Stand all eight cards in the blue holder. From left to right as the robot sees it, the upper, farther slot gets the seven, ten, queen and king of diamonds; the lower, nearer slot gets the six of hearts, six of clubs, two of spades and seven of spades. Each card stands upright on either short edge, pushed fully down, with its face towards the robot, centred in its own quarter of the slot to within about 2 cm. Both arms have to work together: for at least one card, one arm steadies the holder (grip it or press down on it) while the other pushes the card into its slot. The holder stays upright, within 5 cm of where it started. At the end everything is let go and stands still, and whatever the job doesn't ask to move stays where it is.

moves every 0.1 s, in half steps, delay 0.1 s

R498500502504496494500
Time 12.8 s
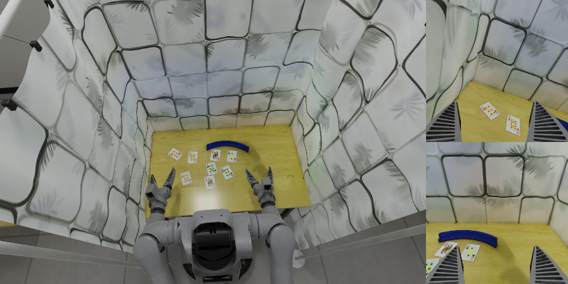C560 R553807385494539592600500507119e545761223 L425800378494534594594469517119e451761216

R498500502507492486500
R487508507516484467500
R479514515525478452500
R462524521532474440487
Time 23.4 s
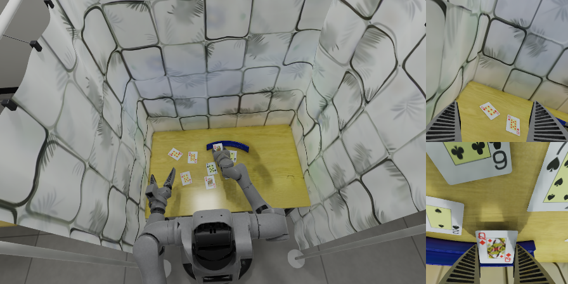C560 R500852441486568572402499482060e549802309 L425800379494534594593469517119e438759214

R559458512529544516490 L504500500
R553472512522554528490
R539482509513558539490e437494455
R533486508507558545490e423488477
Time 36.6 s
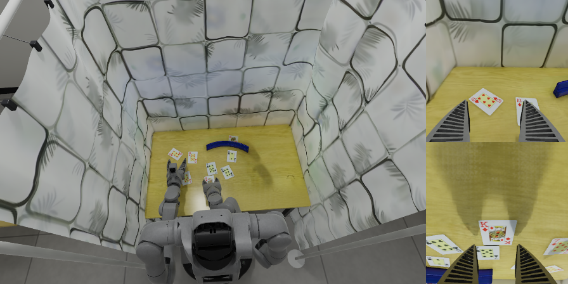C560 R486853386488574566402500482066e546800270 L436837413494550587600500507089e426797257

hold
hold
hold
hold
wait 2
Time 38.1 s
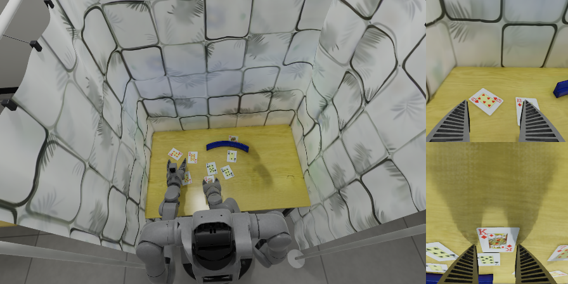C560 R486857388489574566402500483065e547800270 L436837413494550587600500507089e426797257

R499508486498500500494
R501508490
R501508492498498500486
R498506494498498500487
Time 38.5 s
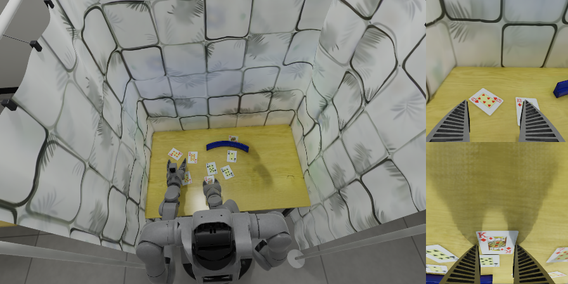C560 R486858387488574567402500483056e547799268 L436837413494550587600500507089e426797257

R498506494498498498494
R499508492498500498494
R499508492498500500494
R498506494498498500504
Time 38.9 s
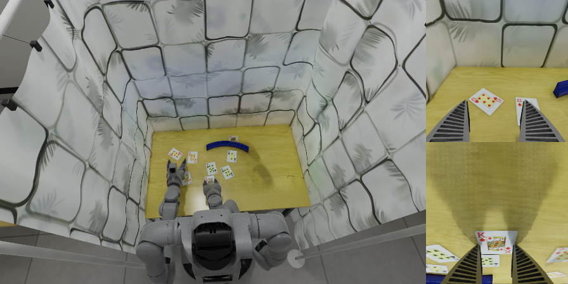C560 R486858387489574567402500483053e547799268 L436837413494550587600500507089e426797257

R498506494
R498504494
R499500492
R499494492
R498488494
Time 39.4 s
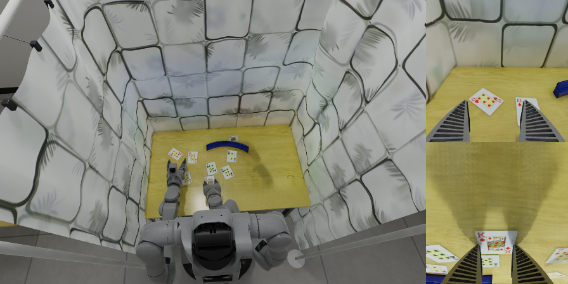C560 R486858386488574566402501482053e546799268 L436837413494550587600500507089e426797257

R498480496
R498478496
R498482496
R498486496
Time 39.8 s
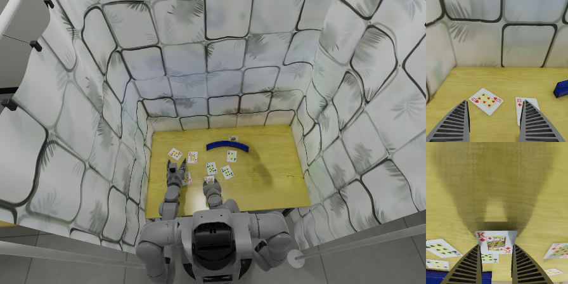C560 R486854385488574566402501482053e545799267 L436837413494550587600500507089e426797257

R498492498
hold
hold
hold
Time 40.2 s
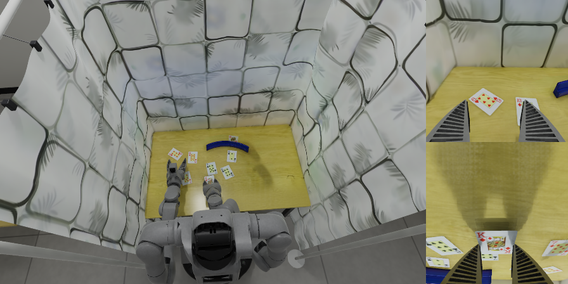C560 R486853385488574566402501482053e544799267 L436837413494550587600500507089e426797257

R508496507500504500500
R517492515498506500500
R533492538496512500500
R546492561498516500500
R548494580498518502500
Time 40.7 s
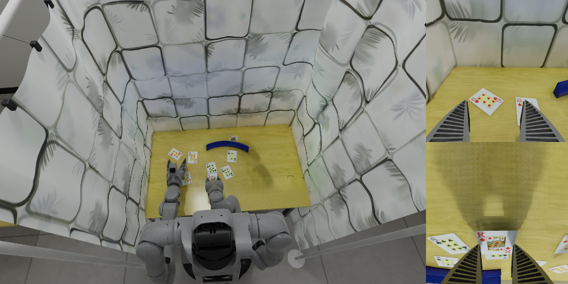C560 R492852390493576565401501488053e540799270 L436837413494550587600500507089e426797257

R550494588498520502500
R541492597502520500500
R533494603504520500500
R526492608510512501500
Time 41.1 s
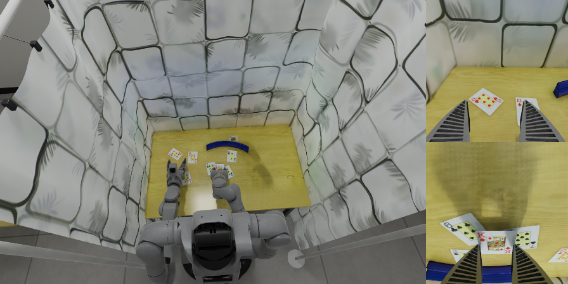C560 R502853407502576564400501502053e533800282 L436837413494550587600500507089e426797257

R520490612516504501500
R512494611522490500500
R502496608526478498500
R496498588524474498500
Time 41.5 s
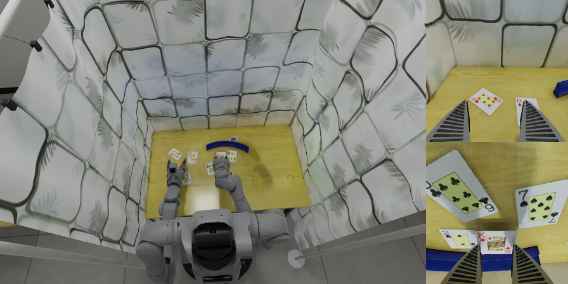C560 R504852428499569573400498500053e538802294 L436837413494550587600500507089e426797257

R491500572522472498500
R493500546516480497500
R500502528510488499500
R497502512504492500500
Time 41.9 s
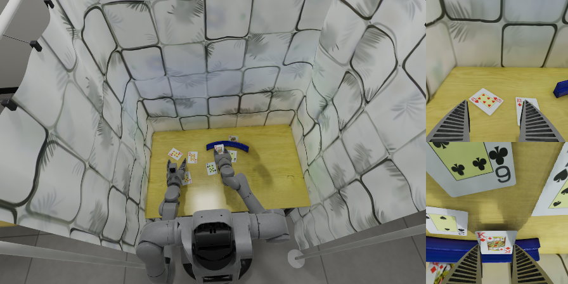C560 R502853440487559579401499484053e551804300 L436837413494550587600500507089e426797257

R502502506
R498500504502500498514
R498500502502500498514
R496496502502500500510
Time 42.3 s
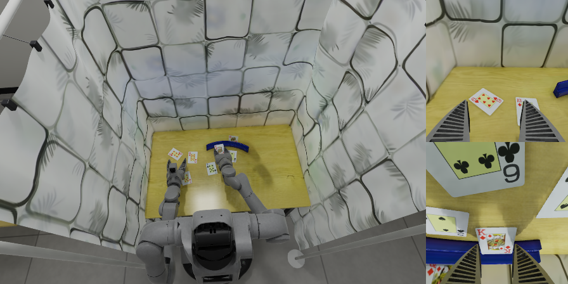C560 R502854441486559580402500482060e554804300 L436837413494550587600500507089e426797257

R498496502
R498498502
hold
hold
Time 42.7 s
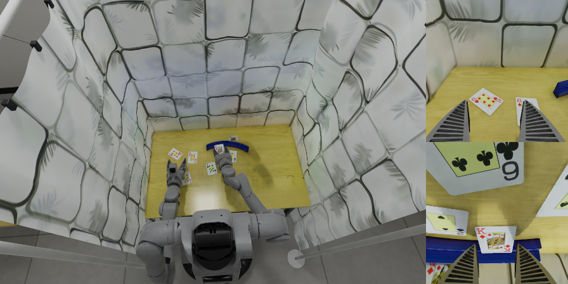C560 R502854441486558580402500483065e553804301 L436837413494550587600500507089e426797258

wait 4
R500506500490498497505 L505504508496502500495
R502512502478498494505 L511508519492506499495
R505506508478500494500 L530516534480508499487
R499502508482500497500 L541524545470510500490
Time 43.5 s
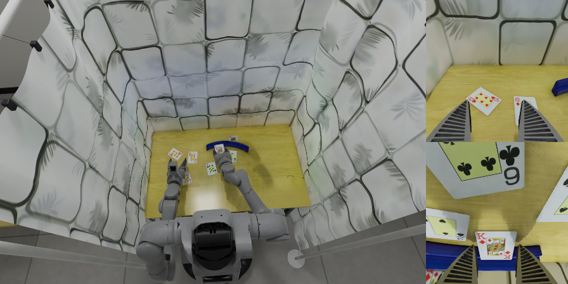C560 R502856441487566574402501481069e551803305 L438839415496554584600500505081e426799264

R498502504490500499500 L552522554472508498490
R498500506 L554522554476506500494
L565532551488506499500
L567538551502504498500
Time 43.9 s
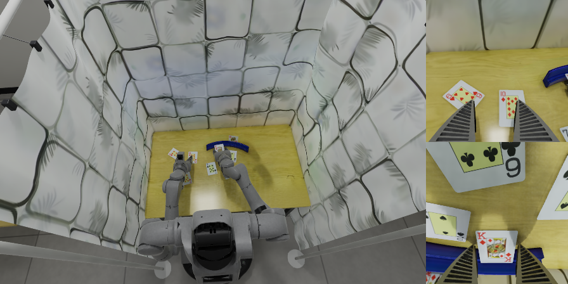C560 R502857441488570570402502481069e547802310 L449846423500569572600500499067e430803287

R498498502498500500481 L542538533508500501500
R498498502498500500481 L519530519506500500500
R500498500500500500491e510500505 L504520506
R504500500500500500491e512500503 L500508502
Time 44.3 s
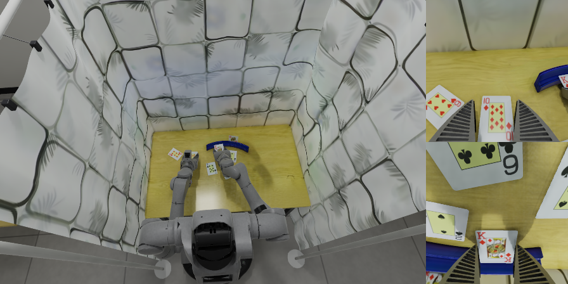C560 R501857442487570570402502481060e547802311 L456852429501567574600500498067e433804291

R502494500500500500491
R496488496
R503466486504506502490
R510450479508510503490
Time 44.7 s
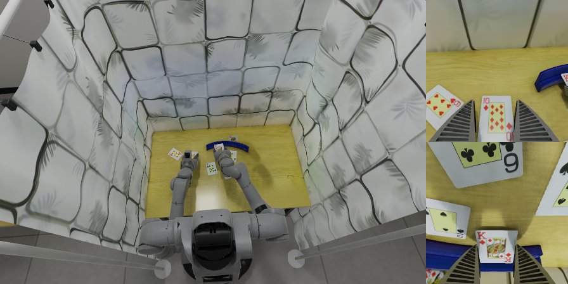C560 R502854442488570571402501482060e547802310 L456852430501567574600500498067e432803291

R520440469511524509490
R536434468515536513490
R544444473506546523490e452498440
R548456479498550532490e428488463
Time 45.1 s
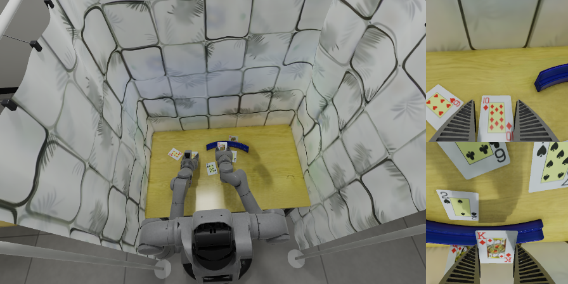C560 R508841437498563578400495502060e541803300 L456852430501567574600500498067e432803290

R537466487491552539490
R527476488487552543490
R521482493489552547490
R518484499493552548490
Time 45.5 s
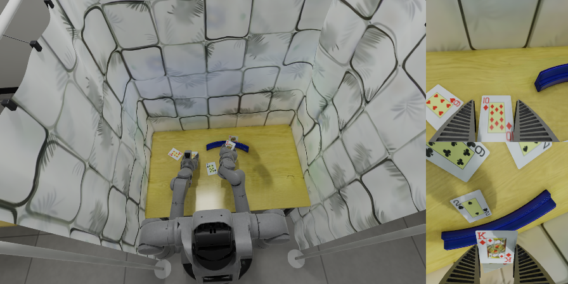C560 R518835435510568572412472539060e524798296 L456853430501567574600500498067e432803290

R518490499495552546490e449472510
R516492499497554546490e465478512
R524492504501556544490
R520494503503554542490
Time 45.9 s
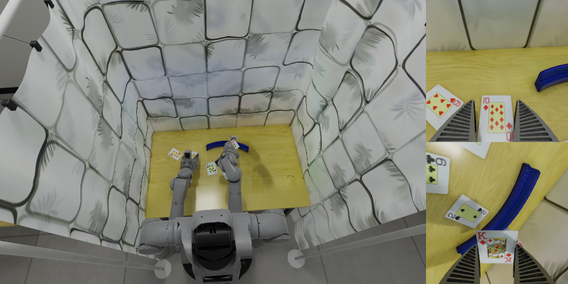C560 R523833435513574566446449568060e513792298 L456853430501567574600500498067e432803290

R520498501505554540490e498498504
R514500503507552539490e506504504
R516500503512552535490
R512500503514550535490
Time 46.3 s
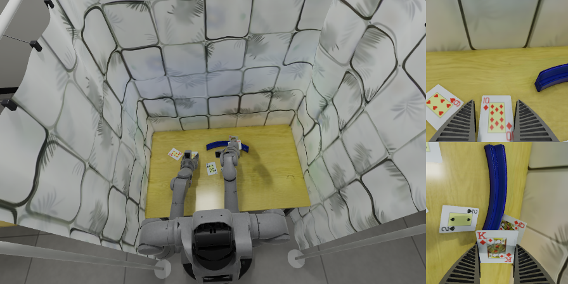C560 R528832435518575564492437577060e510790299 L456853430501567574600500498067e432803290

R512502503516550535490e504502504
R510504503516550535490e507506509
R514504505518550535490
R512504507522548536490
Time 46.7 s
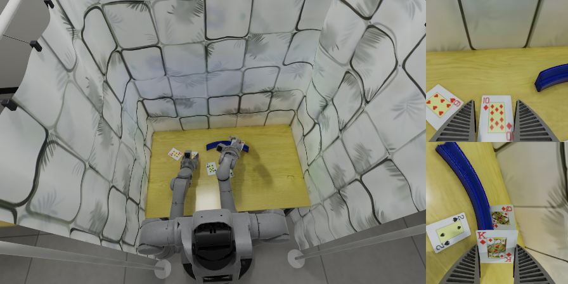C560 R532832436524572565535431564060e509790299 L456853430501567574600500498067e432803290

R506506504524546536490e503502508
R510506505524548534490e507504513
R516506505522544530490
R512506505522540528490 Le490500499
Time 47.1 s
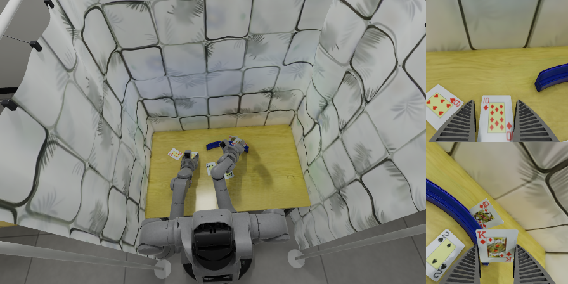C560 R535833438530567568569435533060e509789301 L456853430501567574600500498067e432803290

R502508502520532525490 Le488500499
R502506502517526521490e504504498 L496498502
R502506502517524519490 L502496502
R506506502517522517490
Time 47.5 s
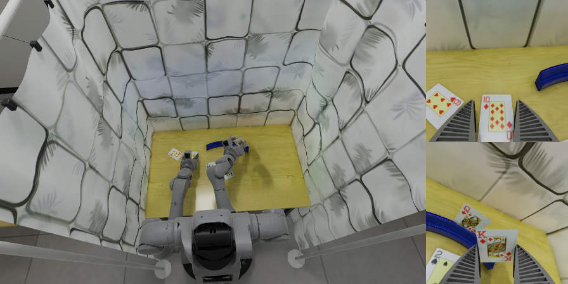C560 R537834439535562570584445506060e508788301 L456853429501567574600500498067e431803291

R508510501517522517490
R506510502517522517490
R506510504521526522490
R510512507526530524490
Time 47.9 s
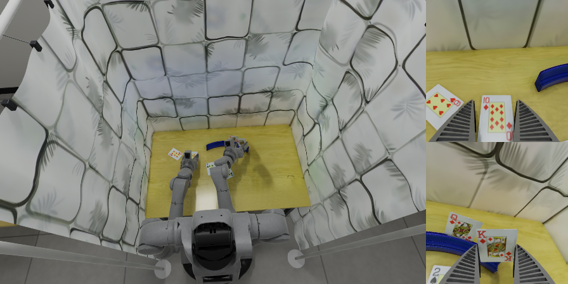C560 R538835440540557571589457484059e508789299 L456853430501567574600500498067e431803291

R510514507527528522490
R510520507525526522490
R502520506521520518490
R500516506515514513490
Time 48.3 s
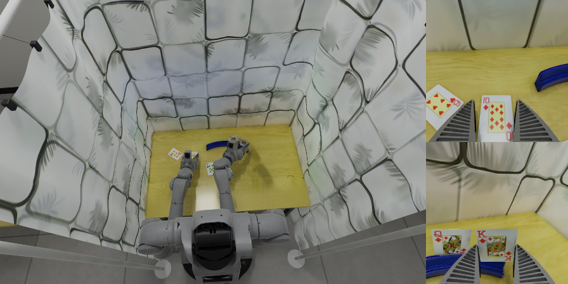C560 R541837441546551572589475461059e509790297 L456853430501567574600500498067e431803291

R496514502507504509490e516510499
R496508502e514510499
R494502504
R490500503
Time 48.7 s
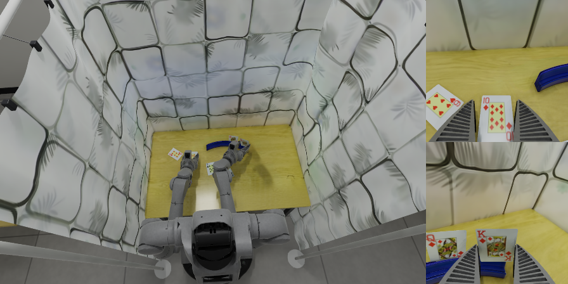C560 R542839442549549572587482454059e510791297 L456852430501567574600500498067e431803291

R490500503
R488502503
R490502501
R494502502
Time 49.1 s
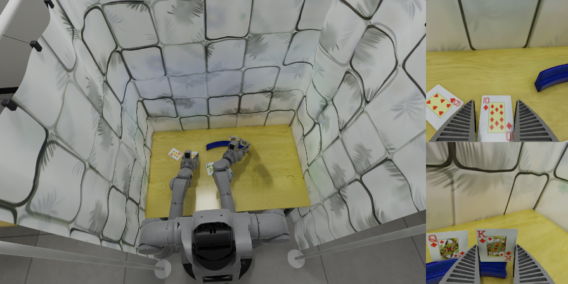C560 R541838442548549573587482454059e511791297 L456852430501567574600500498067e431803291

hold
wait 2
R502500506498500500490
R507500513
R511500517
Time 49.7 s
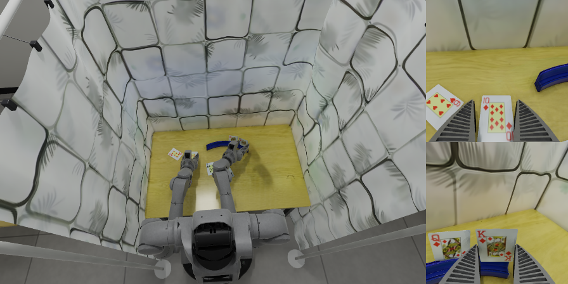C560 R541839442548549573587482455059e511791297 L456852430501567574600500498067e431803291

R515502515e526516524
R513504511e531518520
R513496511
R506500506
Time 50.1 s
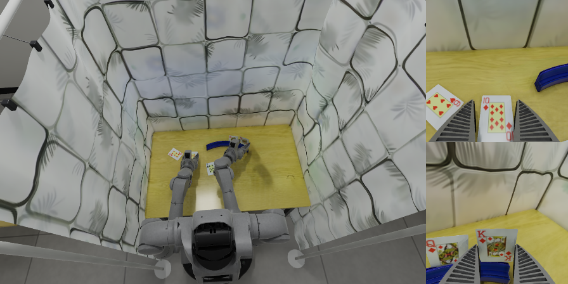C560 R542839445547550573587483455059e514793300 L456852430501567574600500498067e431803291

R504502502
R504504500
R504506500e514508507
R504506500e516508507
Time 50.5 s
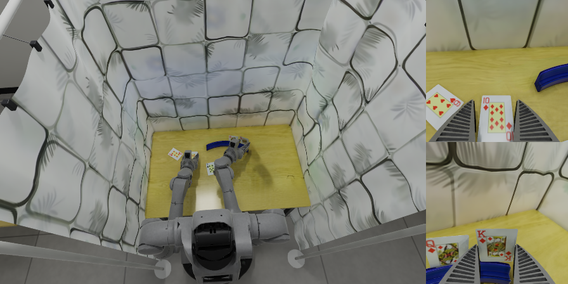C560 R542840446547550573588482455059e515793301 L456852430501567574600500498067e431803291

R506502502
R504506502
R502508502
R504508502
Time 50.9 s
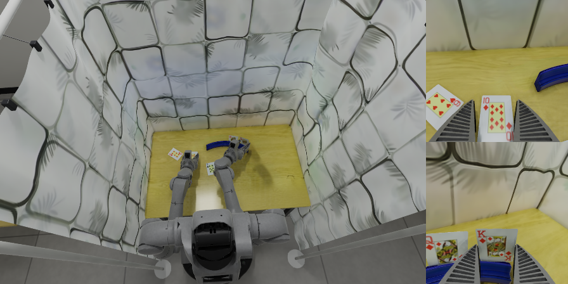C560 R542842446548550573587482455059e517795301 L456852430501567574600500498067e431803291

R504508500
R504506502503502508490
R504508502509502515490
R508508499511502517490e519512481
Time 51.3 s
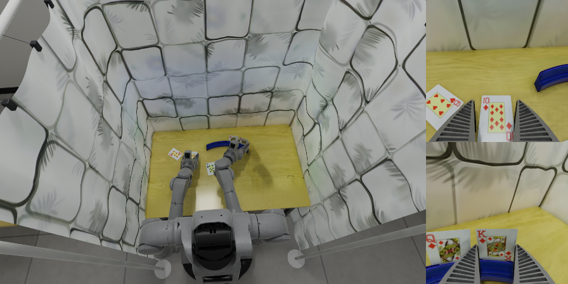C560 R542843446546550573588485455059e517795301 L456852430501567574600500498067e431803291

R508510495509502519490e523514482
R512504497507502511490
R512502499504502506490
R510504499
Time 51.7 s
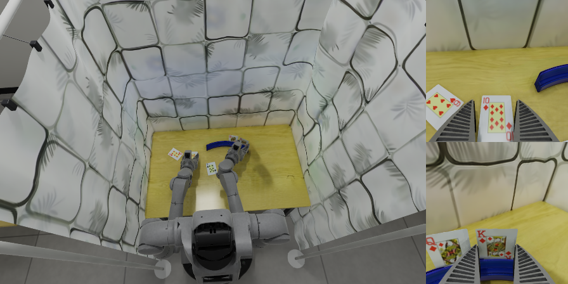C560 R541844446540550577589499454059e520797298 L456852430501567574600500498067e431803291

R510502499
R508502497
R508502499
R506502498
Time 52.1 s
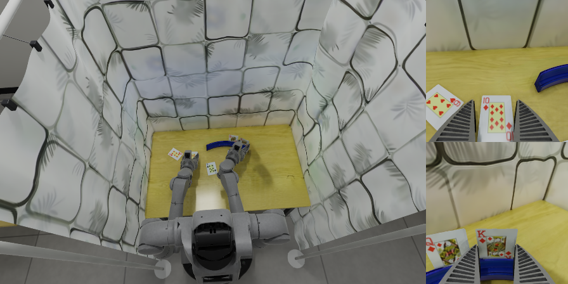C560 R542844446540550577589500454059e521797297 L456852430501567574600500498067e431803291

hold
hold
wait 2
R500502500 L502512504
R498504500 L503524508
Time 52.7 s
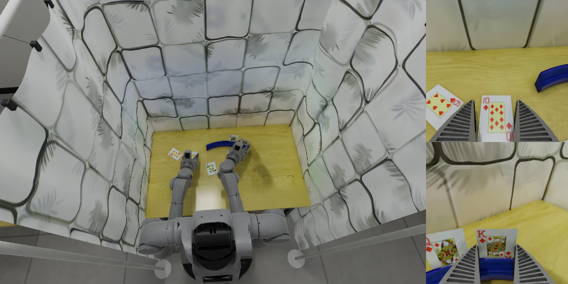C560 R543845446540550576589500454059e521797297 L456853430501567574600500498067e431803291

R498504500500500500514 L501524508
L500518504
R498496496500498496500 L500514496
R495494492498496494493e514506495 L501512490
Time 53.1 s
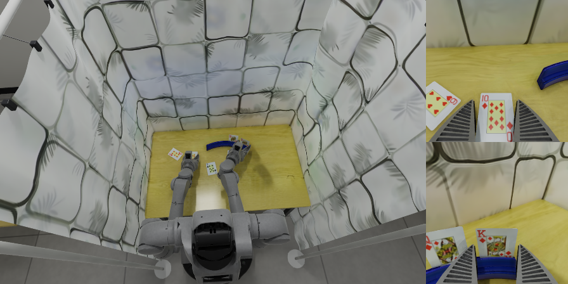C560 R542845446540551576589499454070e521797297 L456857430501567574600500498067e431803291

R487486481495492488492e517508487 L503512490500500500494
R484482473491488481500 L503508492502500500494
R481482463499464484500 L500506494502500500493
R481482457509442489500 L498508494
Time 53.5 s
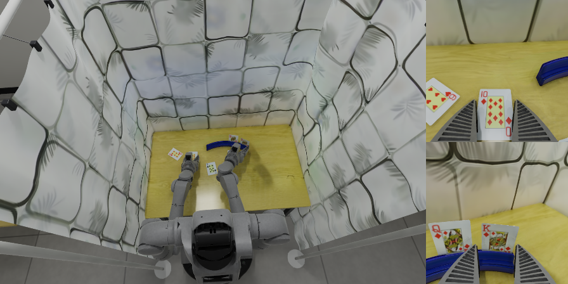C560 R540844442540551576591491458062e523798295 L457858429501567574600500498061e430803289

R490494449511434489500 L498508494498500500486
R491500453509434487500 L498508494498500500488
R497498460511432487500 L500508494498500500493
R491498463511428487500 L500508494498500500493
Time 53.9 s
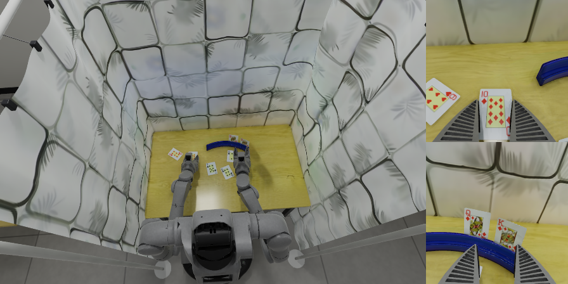C560 R536840434500542591599487506062e557801277 L457858429501566575600500498053e430803288

R493500463511424481500 L498504494498500500493
R493502463510420479500e639442518 L498500494
R496504468512418471500e615446548 L500494494
R498502474516420467500 L500488496
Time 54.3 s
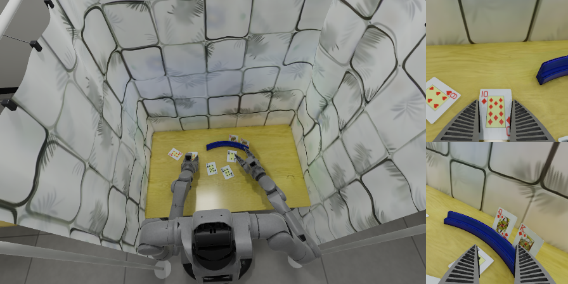C560 R533840427455538581578474556062e588791276 L456858428501567574600500498053e430803288

R503496484525422460500 L500480498
R507490492531424456500 L498478498
R504492496537430453500 L498480498
R508486505545434453500 L498482500
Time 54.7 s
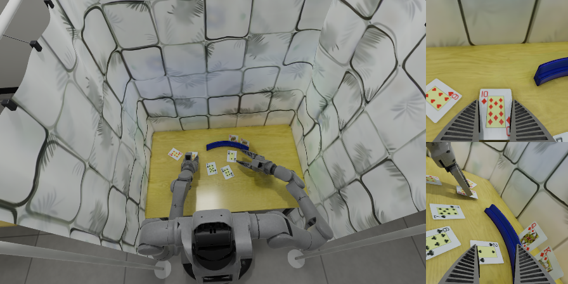C560 R532841421429543556534451580062e601784291 L457855427502567574600500498053e431803288

R504486504552438452500 L498490502
R507484509558442452500 L498496502
R504486504558446452500 L500496502
R502490504557452454500 L500496502
